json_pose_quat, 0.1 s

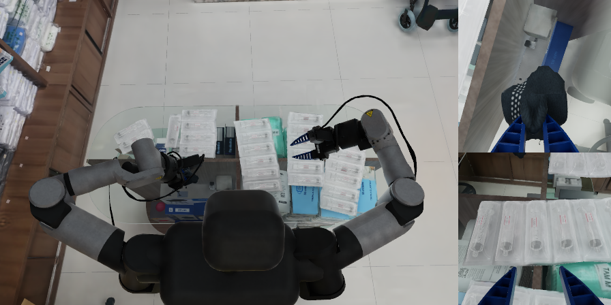R 370 -246 102, -7 81 -59, 100 9 1, 42. L 296 171 54, 8 -23 -97, -94 -34 1, 14. Camera 14 -9 1178, 31 0 -95, -2 -100 -1
{"right": {"position": [0.370, -0.246, 0.102], "rotation": [0.332, -0.602, -0.658, -0.308], "gripper": 0.042}, "left": {"position": [0.296, 0.171, 0.054], "rotation": [0.071, 0.813, -0.569, 0.097], "gripper": 0.014}}

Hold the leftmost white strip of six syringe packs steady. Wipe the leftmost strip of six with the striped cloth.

{"right": {"position": [0.371, -0.246, 0.102], "rotation": [0.332, -0.602, -0.658, -0.309], "gripper": 0.043}, "left": {"position": [0.294, 0.179, 0.050], "rotation": [0.069, 0.813, -0.570, 0.098], "gripper": 0.000}}
